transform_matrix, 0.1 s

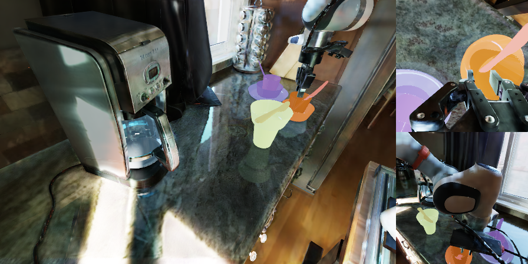R 416 -256 86, -7 11 -99, -50 86 13, 26. Camera 256 535 420, 52 -60 -61, -75 -66 1
matrix: -0.865 -0.497 -0.071 0.416 -0.502 0.858 0.109 -0.256 0.007 0.130 -0.991 0.086; gripper: 0.026

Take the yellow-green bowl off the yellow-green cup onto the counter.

matrix: -0.865 -0.496 -0.073 0.415 -0.501 0.858 0.110 -0.256 0.008 0.132 -0.991 0.087
